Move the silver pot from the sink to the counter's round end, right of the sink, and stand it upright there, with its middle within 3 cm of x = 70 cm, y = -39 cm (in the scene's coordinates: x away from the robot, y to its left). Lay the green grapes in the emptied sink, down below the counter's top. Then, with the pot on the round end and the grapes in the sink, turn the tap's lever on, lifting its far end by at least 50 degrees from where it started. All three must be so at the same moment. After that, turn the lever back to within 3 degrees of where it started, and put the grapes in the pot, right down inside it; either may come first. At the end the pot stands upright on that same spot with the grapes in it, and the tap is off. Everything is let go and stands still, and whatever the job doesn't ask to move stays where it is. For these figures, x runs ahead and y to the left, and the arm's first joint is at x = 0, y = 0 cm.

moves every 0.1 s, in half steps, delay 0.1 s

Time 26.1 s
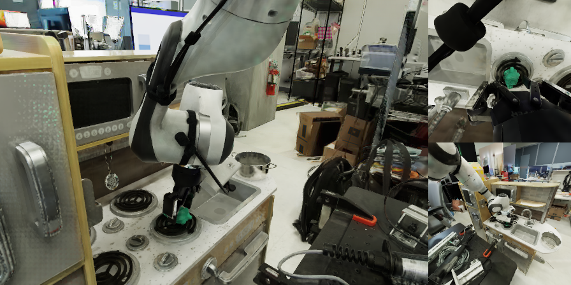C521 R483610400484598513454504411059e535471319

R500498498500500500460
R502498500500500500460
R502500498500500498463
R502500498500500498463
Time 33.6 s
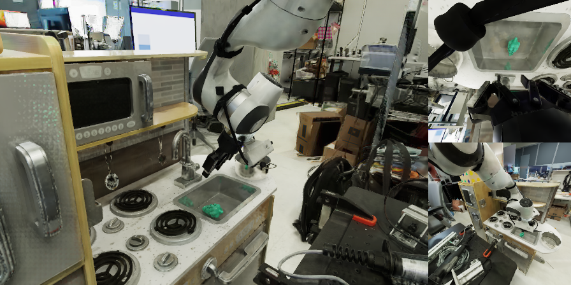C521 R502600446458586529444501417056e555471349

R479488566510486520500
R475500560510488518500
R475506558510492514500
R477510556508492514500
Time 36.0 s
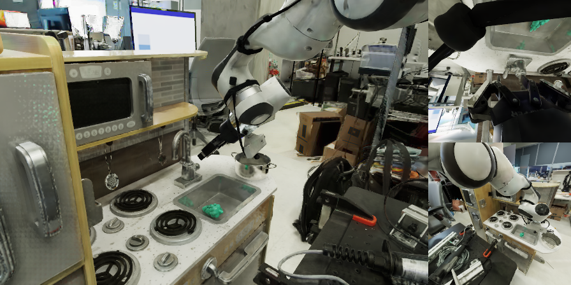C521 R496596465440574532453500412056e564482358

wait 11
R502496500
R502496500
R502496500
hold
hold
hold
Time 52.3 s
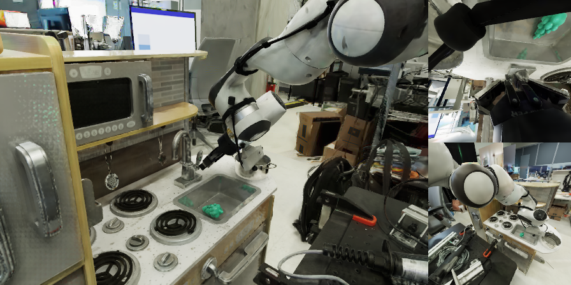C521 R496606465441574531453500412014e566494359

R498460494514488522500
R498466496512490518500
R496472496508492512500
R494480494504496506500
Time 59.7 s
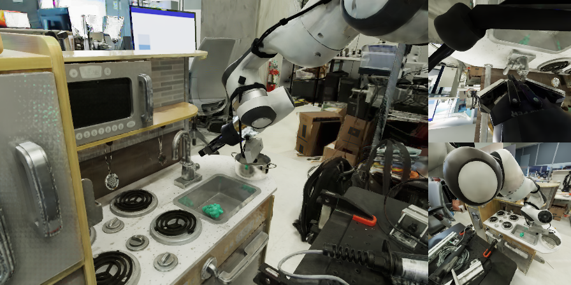C521 R494595467431565532460502408000e571487363

R514498504
R514500504
R514500506
R512500506
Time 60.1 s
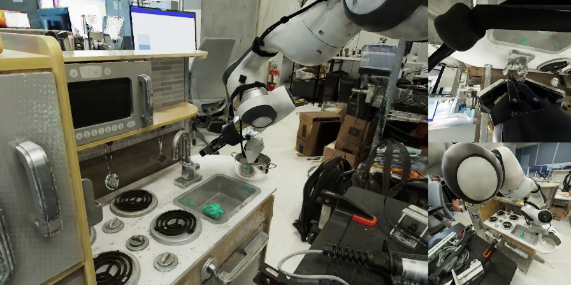C521 R495595467431565532459502409000e571485363

R508498504
R504498502
hold
hold
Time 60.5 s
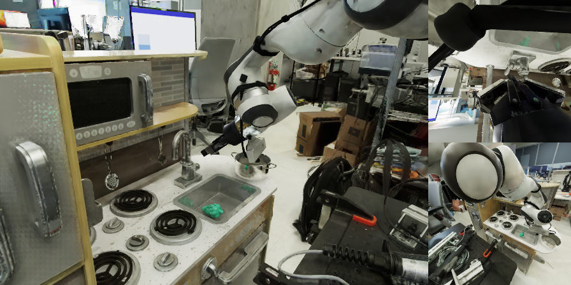C521 R496595468432565533458502409000e572485363

hold
hold
R520500478492506490540
R539498455486512478540
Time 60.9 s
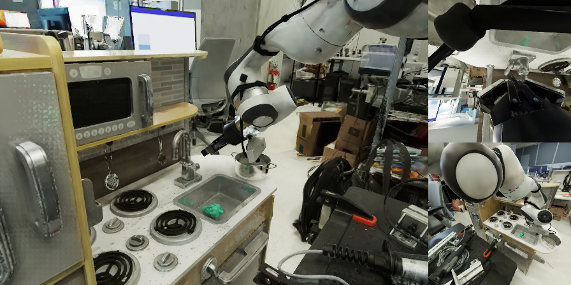C521 R496595467432566533458502409002e571484363

R535496456486512480540
R535500438480514474540
R537510426474518468540
R533512438478514472531
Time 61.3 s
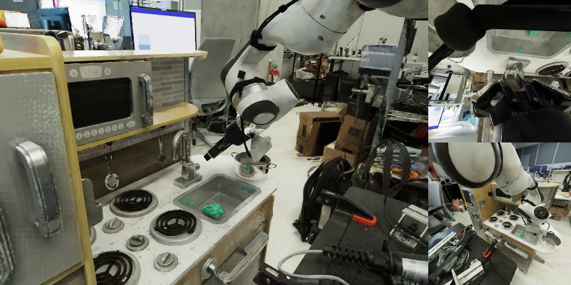C521 R501596462441573533453501412036e569477361

R527524432478516470522
R525534428478520468513
R521534438480518472500
R517540436480518470500
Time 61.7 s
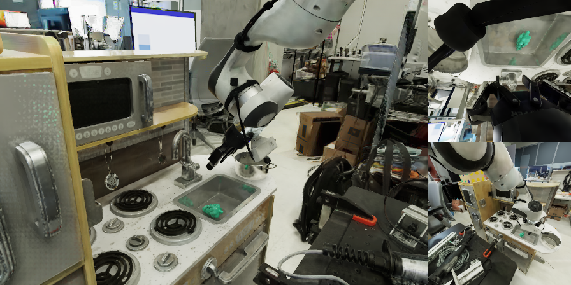C521 R505600451454584528447499415063e563471356

R513538440480518470500
R513536444482518472500
R505526460486514480500
R504526468488512484500
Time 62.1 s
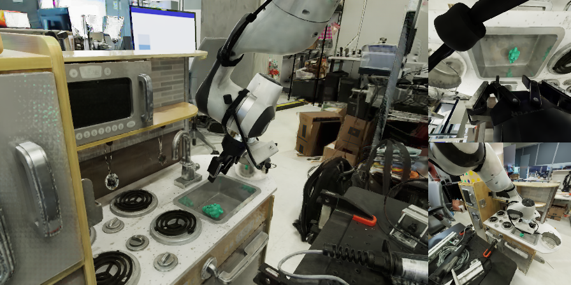C521 R507605442468592523440499420063e555471349

R504526474488510486500
R506528478488510486500
R502526480490508486500
R498526482492508486500
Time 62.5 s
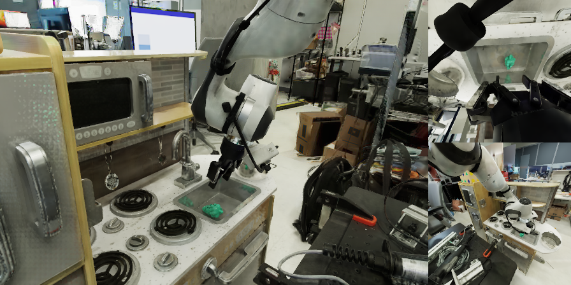C521 R508608437474595520436499423063e551471346

R496524484492506488500
R494522484492506488500
R496522486492506488500
R496520488494506488500
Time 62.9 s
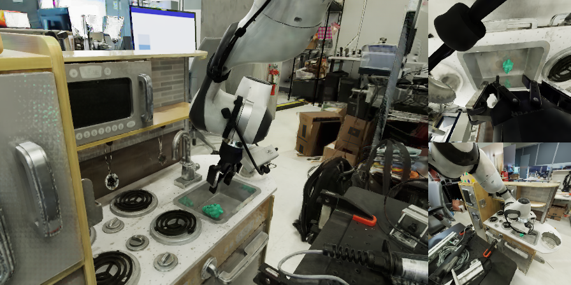C521 R509610434478596517434499424063e549472343

R494518492496504490500
R494514496498504492500
R492512500498502494500
R494510502
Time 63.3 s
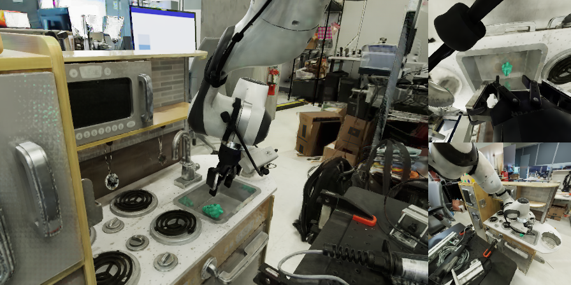C521 R509611433481597516433499425063e547473342

R492510504
R492510504
R490508504
R488508504
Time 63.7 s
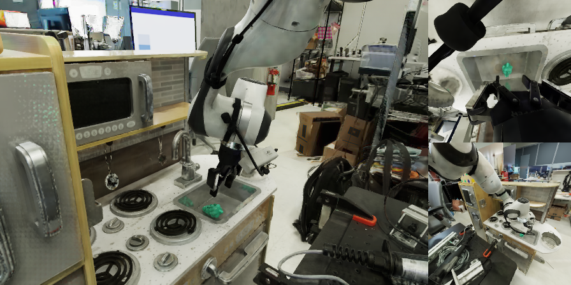C521 R510611432483597515434500425063e547473341

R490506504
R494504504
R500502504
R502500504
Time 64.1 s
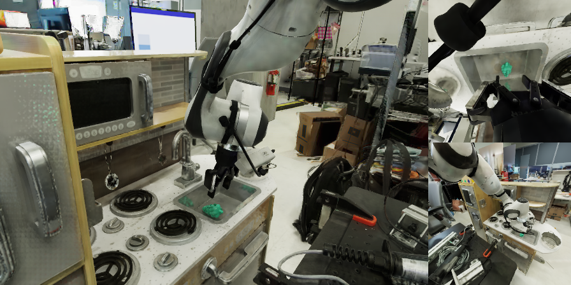C521 R508612433484597516433501426063e546475341

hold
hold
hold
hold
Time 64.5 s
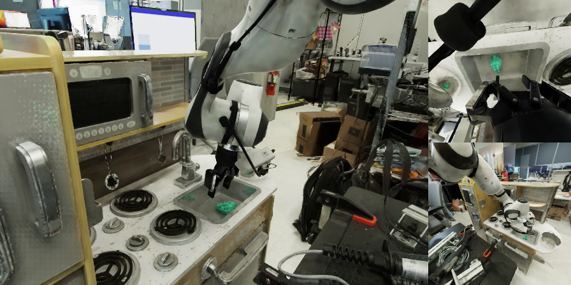C521 R508612433484597516433501426063e546475341

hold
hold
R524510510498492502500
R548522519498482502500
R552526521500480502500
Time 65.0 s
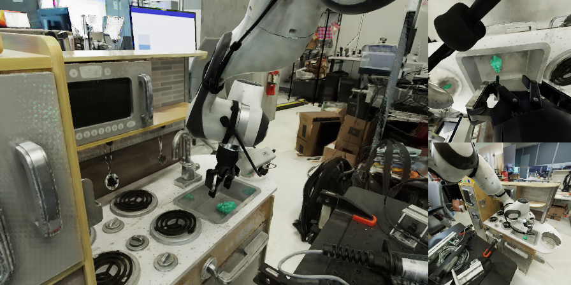C521 R510613434484597515434501425063e547475342

R550542525500478502500
R536550524500478502500
R522554520502480502500
R506556514502484502500
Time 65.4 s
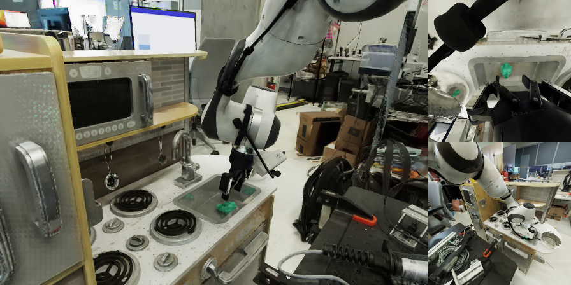C521 R519618437483598513439500420063e552478347

R492552510502488502500
R484544508502490502500
R482538506502492502500
R484530506502494502500
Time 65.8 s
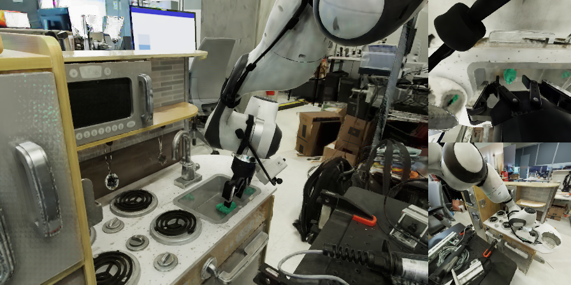C521 R520625438482598512442500418063e553484349

R488526508502494502500
R490524508
R492524508
R492524506
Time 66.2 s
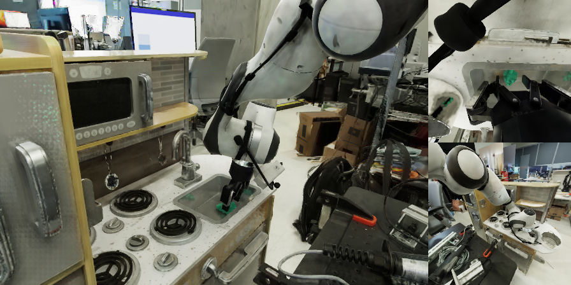C521 R519628439482598512443500417063e554488349

R492518504
R492512504
R494508502
R494504502
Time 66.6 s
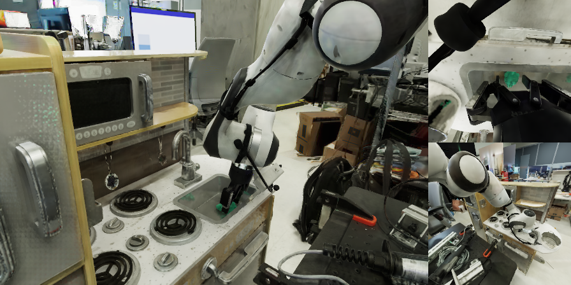C521 R519630439482598512444500417063e554491350

R496504502
R496504500
R496504500
R498504500
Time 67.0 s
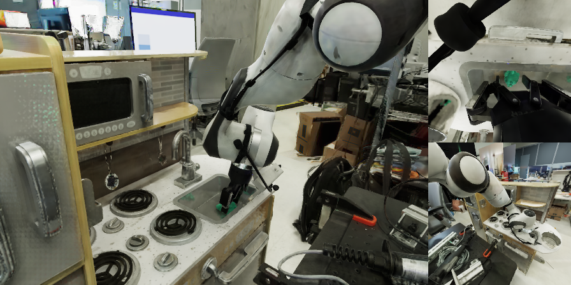C521 R518630440482598512444500417063e554491350

hold
hold
hold
hold
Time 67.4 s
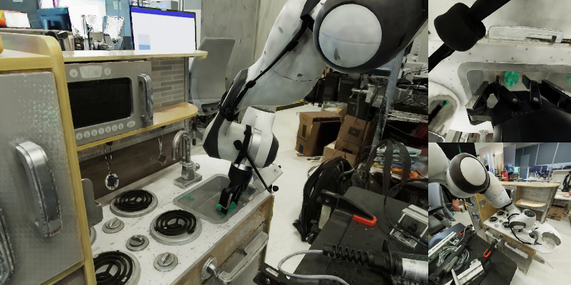C521 R518631440481597512444500417063e555492350

hold
R500500500502500500460
R500500500502500500460
R500500500502500500460
R502500500502500500460
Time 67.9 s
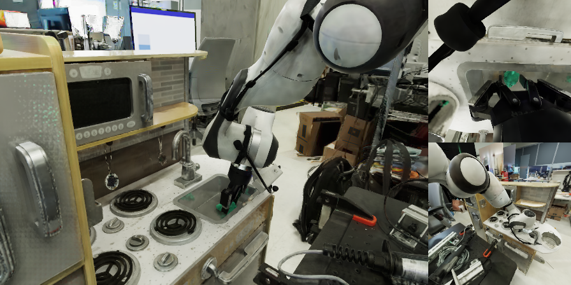C521 R518631439481597512444500417045e555492350

R502500500500500500460
R502500500500500500463
R502500500500500500463
R502500500500500500463
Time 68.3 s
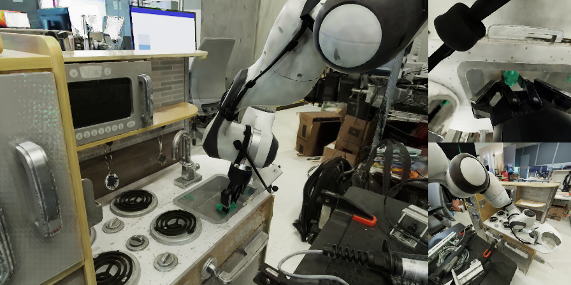C521 R518631440481597512444500417037e555491350

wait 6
R500458498500506500490
R500414498502512500490
R500368496500520502490
R500334490500526502490
R506318490498530500490
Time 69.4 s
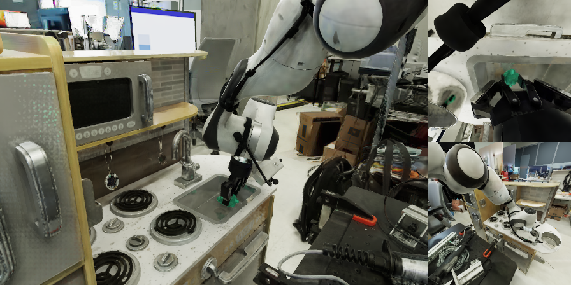C521 R518622442481597515442501419037e554485349

R514316488496534500490
R536342512494538500490
R556368535492540502490
R569416553492534500490
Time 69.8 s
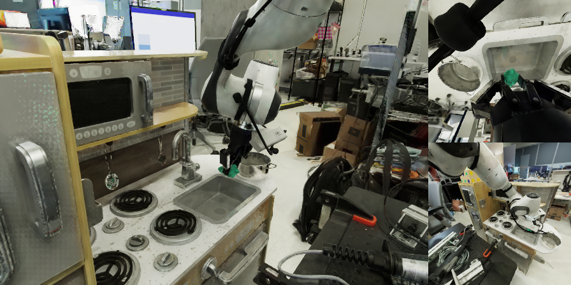C521 R518598448482596521431503428037e552468346

R571454561492530500490
R563480565492526500490
R537492550494520500490
R531498558496518500490
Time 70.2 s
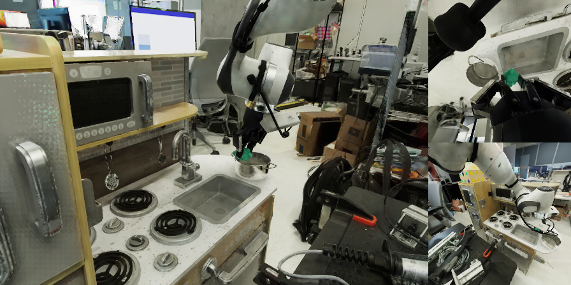C521 R529590457484596521422501437037e555465348

R527500566498518500490
R533502578498518500490
R525502566496514498490
R525520566496514498490
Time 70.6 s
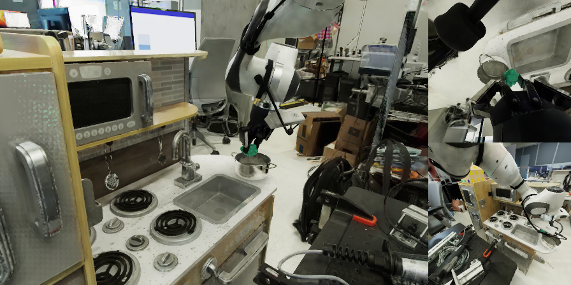C521 R535590466485596523418500443037e558469352

R523536566496516498490
R523546566498516498490
R515540552498512498490
R502544536498508498490
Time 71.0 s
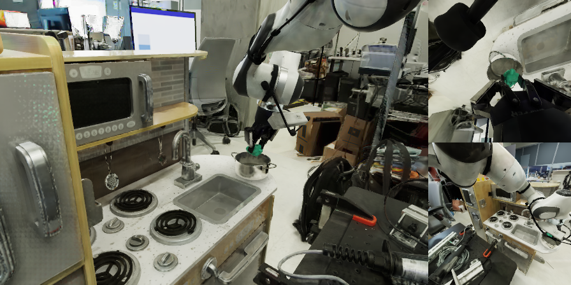C521 R541594474486596523415500448037e563477357

R490544520498506498490
R484542512
R484538508
R486530508
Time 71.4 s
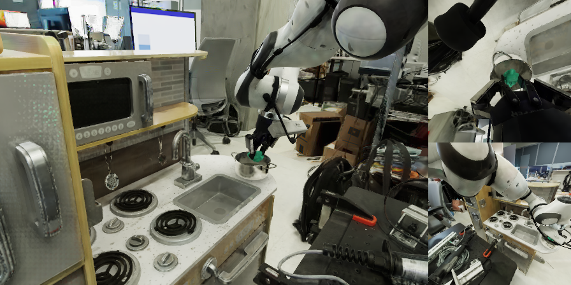C521 R542602477486596523414500449037e565486359

R488522510
R490518510
R490514508
R490514508
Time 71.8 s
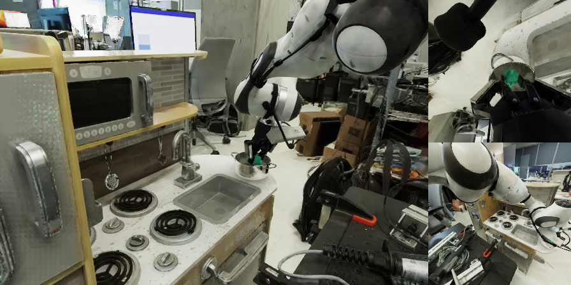C521 R542606477486596523414500449037e567490360

R490514506
R490510506
R490504504
R488500504
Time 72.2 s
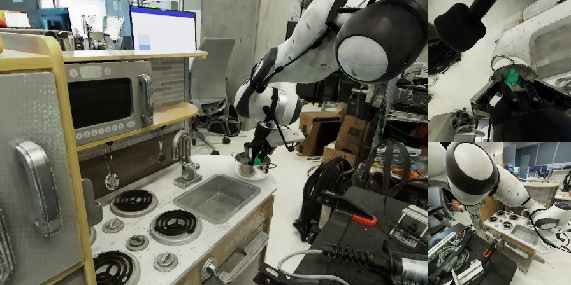C521 R542609478486596523414500449037e568493360

R488496504
R490494504
R490496504
R494496502
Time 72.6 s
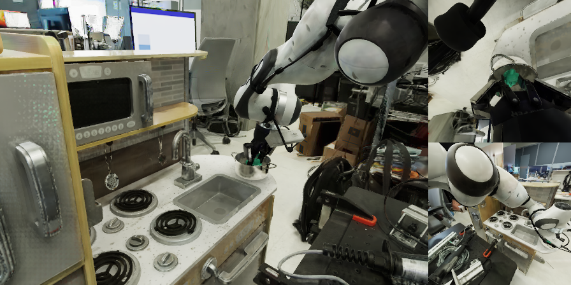C521 R542609478486596524414500449037e568494360

hold
hold
hold
hold
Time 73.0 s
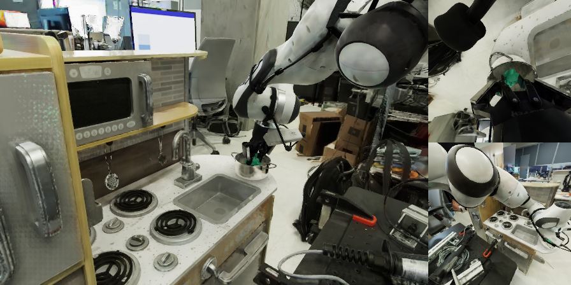C521 R541608478487597523413500451037e568495360

hold
hold
hold
R498500498500500500515
R498500498500500500515
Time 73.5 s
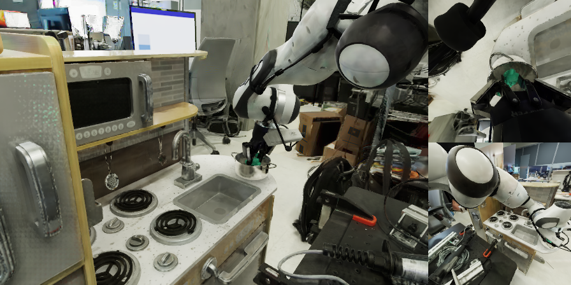C521 R541608478487597523413500451037e568495360

R498500498500500500515
R498500498500500500509
hold
hold
